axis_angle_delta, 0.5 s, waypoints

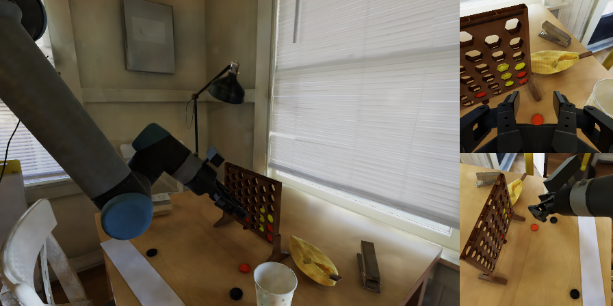R 595 -157 189, 61 -41 -68, -56 -83 0, 44. Camera 197 -523 466, 69 69 -23, 71 -70 1

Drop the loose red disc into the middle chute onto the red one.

position: 0.2 -1.4 -7.3; rotation: 0.60 0.56 -0.58 44.6; gripper: 4.4
